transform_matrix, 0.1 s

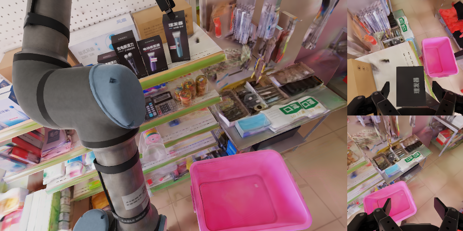R 375 -359 135, 50 0 -87, 1 -100 0, 88. L 697 226 186, 11 -34 -93, -96 -29 0, 87. Camera 79 -16 463, 52 30 -80, 30 -94 -16
right matrix: 0.866 0.007 0.501 0.375 0.006 -1.000 0.004 -0.359 0.501 0.000 -0.866 0.135; gripper: 0.088
left matrix: 0.274 -0.956 0.108 0.697 -0.892 -0.295 -0.344 0.226 0.360 -0.002 -0.933 0.186; gripper: 0.087

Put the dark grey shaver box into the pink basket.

left matrix: 0.280 -0.953 0.114 0.696 -0.885 -0.302 -0.354 0.226 0.372 -0.002 -0.928 0.156
